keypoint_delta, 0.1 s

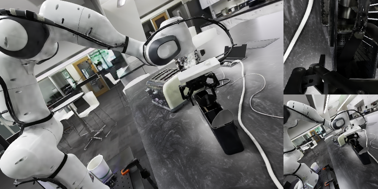R 117 331 567, 0 100 0, -99 0 11, 87. Camera 416, -16 30 94, 88 48 0

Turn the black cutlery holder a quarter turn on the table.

R499498500500500499500500499
